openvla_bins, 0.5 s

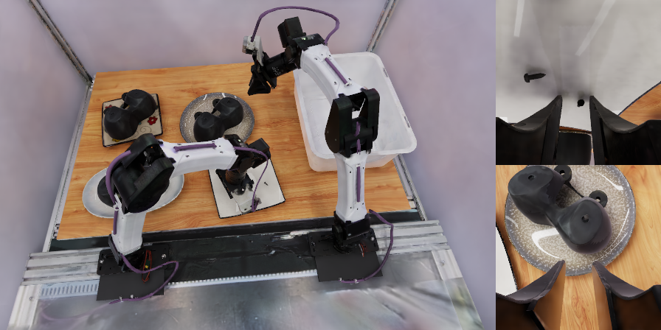R 11 -247 883, -84 19 51, 10 -87 49, 30. L -67 37 918, -13 37 92, -86 42 -29, 25. Camera 847, -1 -47 -88

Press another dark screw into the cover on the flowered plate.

128 127 128 129 127 128 87 126 128 128 128 126 129 41
